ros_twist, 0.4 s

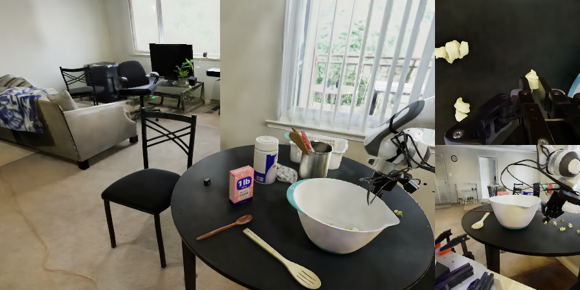R 526 -250 44, -7 33 -94, -49 81 32, 15. Camera -93 513 701, 87 -25 -42, -28 -96 0

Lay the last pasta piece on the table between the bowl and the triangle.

twist: {linear: {x: -0.001, y: 0.003, z: -0.013}, angular: {x: 0.00, y: 0.00, z: 0.00}}
gripper: {position: 0.015}
